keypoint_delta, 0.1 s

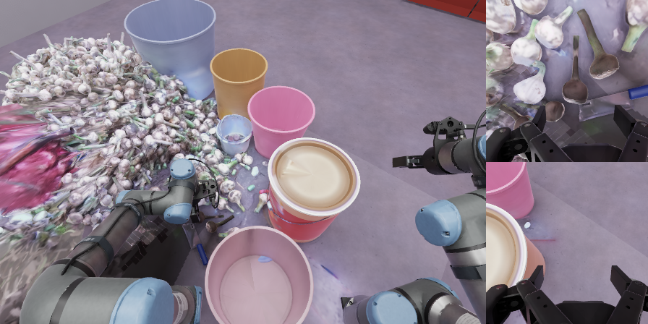R 493 647 442, 2 87 50, 100 -1 -2, 87. L -200 987 449, 0 100 -1, 17 0 -98, 88. Camera 1083, -1 82 57, 100 1 0

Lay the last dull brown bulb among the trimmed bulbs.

R500500500496500500504500500 L492425507500501502500499502
